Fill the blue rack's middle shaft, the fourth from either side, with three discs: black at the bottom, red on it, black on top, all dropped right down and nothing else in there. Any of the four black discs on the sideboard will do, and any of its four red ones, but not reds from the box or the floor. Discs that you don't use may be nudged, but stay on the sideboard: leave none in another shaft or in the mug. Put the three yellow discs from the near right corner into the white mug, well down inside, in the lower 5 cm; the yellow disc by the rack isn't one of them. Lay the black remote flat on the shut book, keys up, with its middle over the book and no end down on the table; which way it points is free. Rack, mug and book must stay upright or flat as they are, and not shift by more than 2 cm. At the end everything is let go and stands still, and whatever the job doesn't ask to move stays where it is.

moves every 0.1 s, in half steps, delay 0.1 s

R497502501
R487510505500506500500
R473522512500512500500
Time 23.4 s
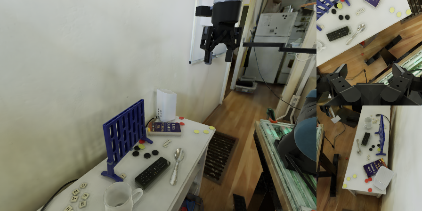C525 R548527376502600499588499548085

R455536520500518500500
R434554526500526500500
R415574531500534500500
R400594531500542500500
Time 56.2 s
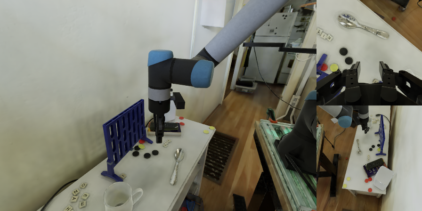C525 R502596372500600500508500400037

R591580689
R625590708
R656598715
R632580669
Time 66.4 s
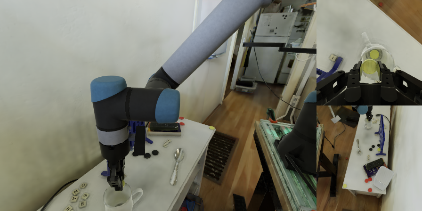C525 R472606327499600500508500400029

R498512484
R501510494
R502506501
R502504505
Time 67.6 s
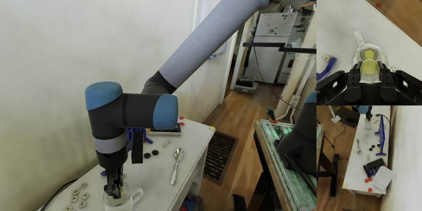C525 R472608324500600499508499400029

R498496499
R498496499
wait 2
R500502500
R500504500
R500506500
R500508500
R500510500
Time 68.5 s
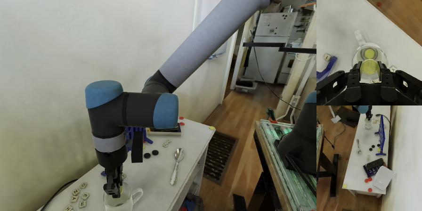C525 R471607324500600500508500400029

R502512501
R502514501
R503516499
R503516499
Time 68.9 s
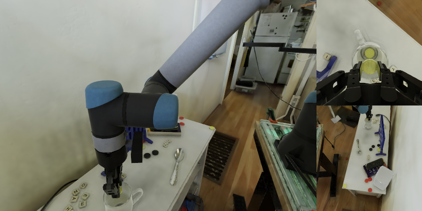C525 R471607324499600500508500400029

R504518500
R504518500
R504518500
R504518500
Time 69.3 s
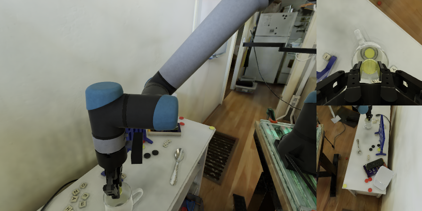C525 R471608324499600500508500400029

R504518500
R504518500
R504518500
R504518500
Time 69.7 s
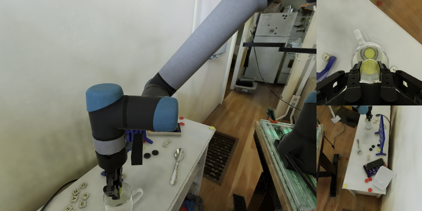C525 R471609324499600500508500400029

R504516500
R504516500
R504514500
R504512500
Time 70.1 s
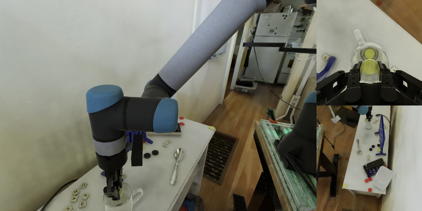C525 R471610324499600500508500400029

R504512500
R504510500
R504510500
R503508499
R502504501
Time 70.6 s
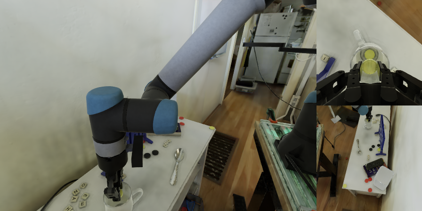C525 R471611324500600500508500400029

hold
hold
hold
hold
R500498500502500501514
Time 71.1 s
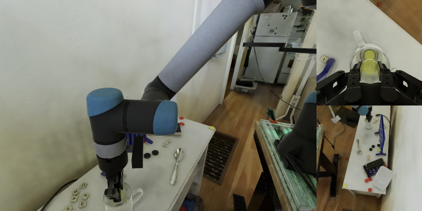C525 R472611324500600499508499400029

R500498500502500501508
R500498500500500500508
R498496499500500500508
R498478499
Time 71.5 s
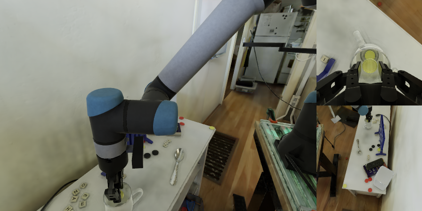C525 R472611324500600500508500400036

R498460499
R517440520
R536424544
R556416567
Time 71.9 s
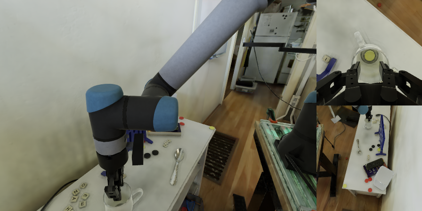C525 R473608325501600500508500400037

R571412583
R582410594
R587410598
R589412601
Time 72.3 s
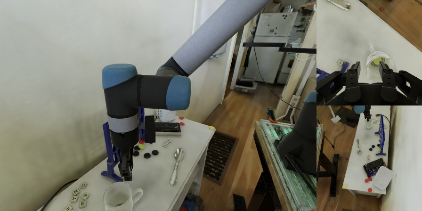C525 R481597335500600500508500400037

R589412601
R569432577
R547454553
R528472531
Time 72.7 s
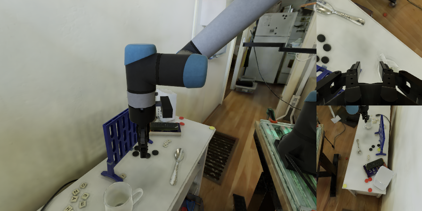C525 R491587346500600500508500400037

R513486516
R506492507
R503496503
R501496503
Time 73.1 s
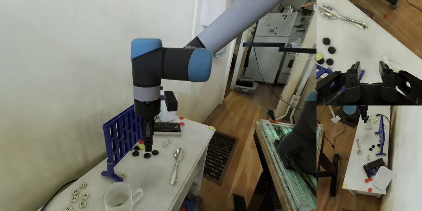C525 R493586348500600500508500400037

hold
hold
hold
hold
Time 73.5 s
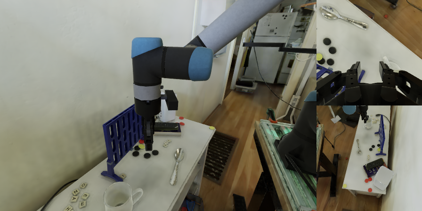C525 R493586348500600500508500400037

R499504508
R501514538
R508530584
R518550640
R536570696
R561586744
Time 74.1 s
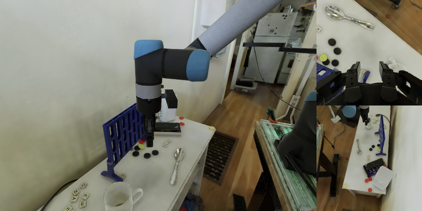C525 R493588357500600500508500400037

R556572700
R583582724
R616592743
R600576695
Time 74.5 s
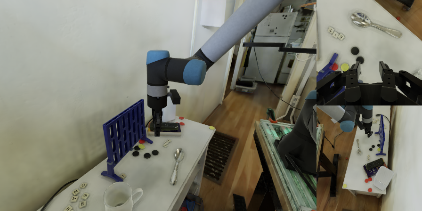C525 R502598387500600500508500400037

R636586717
R607564657
R645576679
R684584691
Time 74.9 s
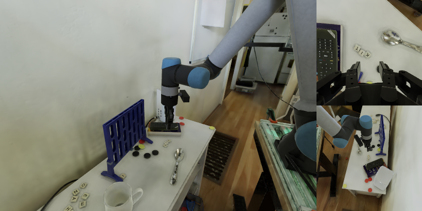C525 R516606411500600500508500400037

R655570655
R691578660
R716580651
R677564615
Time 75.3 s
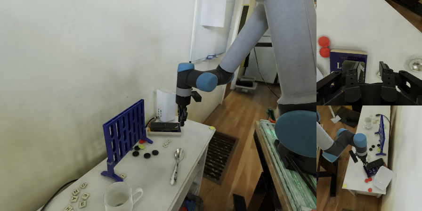C525 R537615432500600500508500400037

R696566606
R703564591
R710564579
R704560563
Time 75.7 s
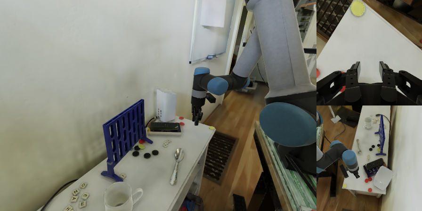C525 R557622444500600500508500400037

R677552545
R633540529
R587526515
R550518506
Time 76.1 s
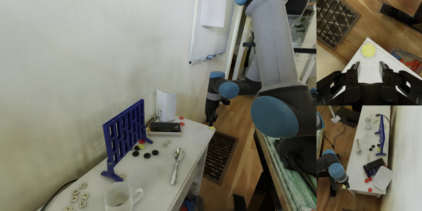C525 R579627451500600500508500400037

R526510500
R512508498
R505506498
R503506497
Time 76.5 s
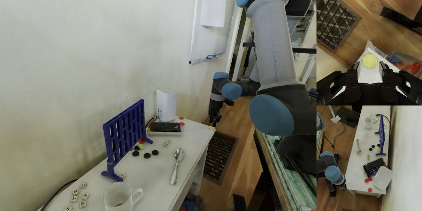C525 R583629451500600500508500400037

R503506497
R501504498
hold
hold
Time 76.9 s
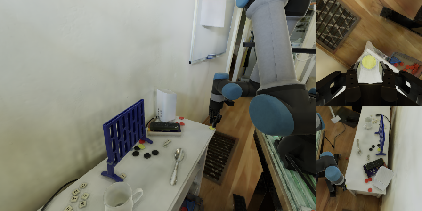C525 R584629451500600500508500400037

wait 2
R499500502500500500506
R499502502500500500506
R501504503500500500506
R502506501500500500506
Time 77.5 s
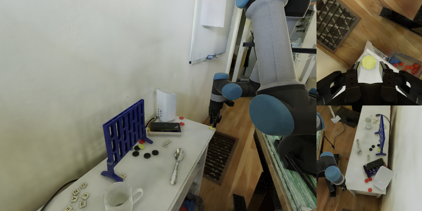C525 R584629451500600499508499400040

R502506501
R501506503
R501506503
R501506503
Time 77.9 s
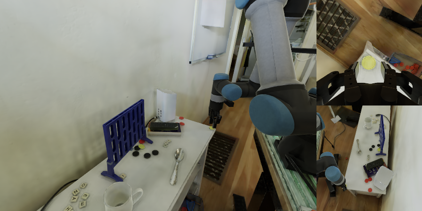C525 R584630451500600499508499400043

R503508503
R503506503
R503506503
R503506503
